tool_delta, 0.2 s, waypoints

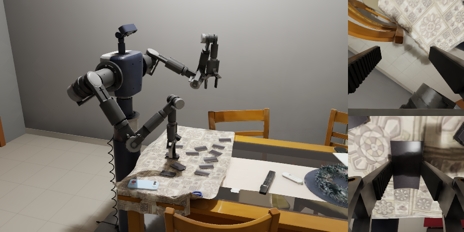R -11 841 1657, 0 100 2, -32 2 -95, 46. L 252 560 2097, -5 100 1, -89 -4 -46, 75. Camera 869, 0 34 94, 100 0 0

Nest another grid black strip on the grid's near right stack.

R503502507499500500497 L500500500
